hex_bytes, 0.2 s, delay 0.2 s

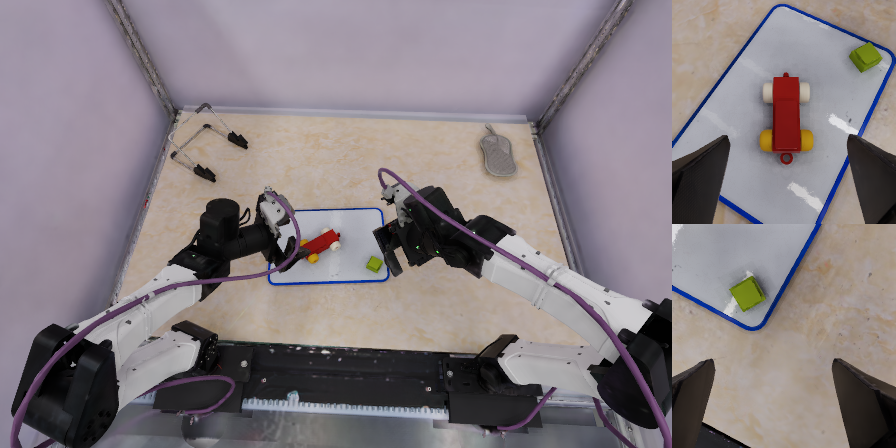R 148 723 338, -29 82 49, 85 -1 53, 87. L -92 727 376, 79 38 49, 53 -1 -85, 87. Camera 861, 0 87 49, 100 0 0

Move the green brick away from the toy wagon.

7B378B97B8007EB803322800800800800800800001
